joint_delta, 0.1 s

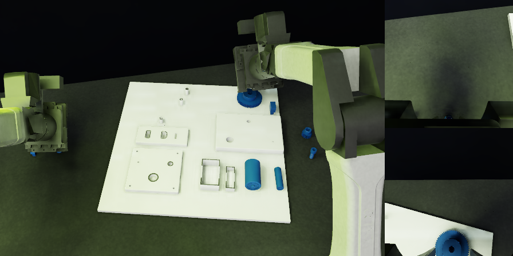R joints -1 123 90 -11 0 0, 544 -261 51, 71 -1 -71, -2 -100 0, 53. L joints -4 116 71 -6 3 4, 474 205 19, 64 -11 -76, -17 -99 0, 31. Camera -131 12 717, 65 -12 -75, -19 -98 0

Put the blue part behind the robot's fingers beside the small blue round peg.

R501514502508500500499 L500500500500500500501
